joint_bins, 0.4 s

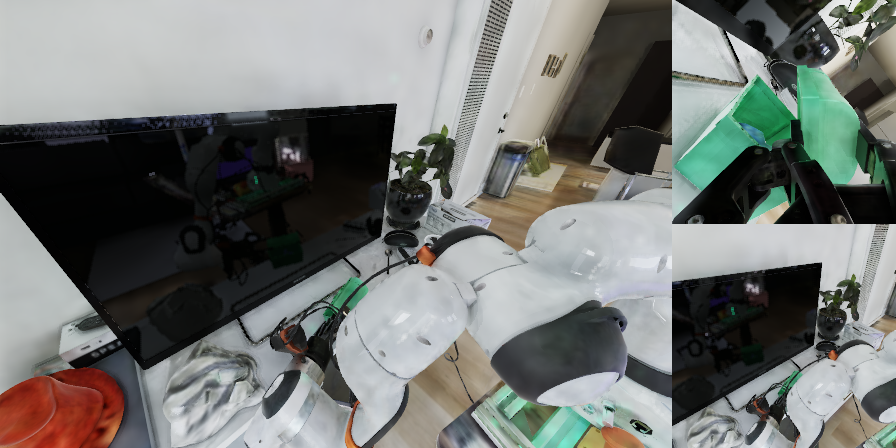R joints 68 84 -3 -63 -59 74 -80, 420 351 100, 56 -83 1, -51 -34 79, 40. Camera 49 577 684, 74 -40 -54, -47 -88 2

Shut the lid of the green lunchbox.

128 128 127 127 129 128 128 1
